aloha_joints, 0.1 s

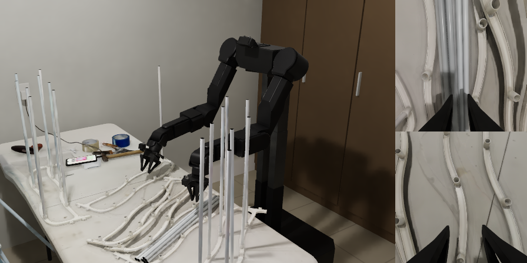R joints -29 3 11 -55 -7 12 45, 581 -127 76, 58 21 -79, 33 -94 -1, 42. L joints 32 1 1 55 0 23 -73, 542 234 77, 22 9 -97, 40 -92 1, 19. Camera 1376 1486 921, -53 -78 -34, -83 56 0
[0.562, 0.012, 0.022, 0.960, 0.004, 0.398, -1.275, 0.19, -0.505, 0.045, 0.200, -0.960, -0.120, 0.207, 0.784, 0.42]

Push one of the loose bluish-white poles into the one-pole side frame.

[0.559, 0.005, 0.031, 0.918, 0.015, 0.390, -1.242, 0.19, -0.519, 0.039, 0.213, -0.909, -0.110, 0.206, 0.749, 0.41]
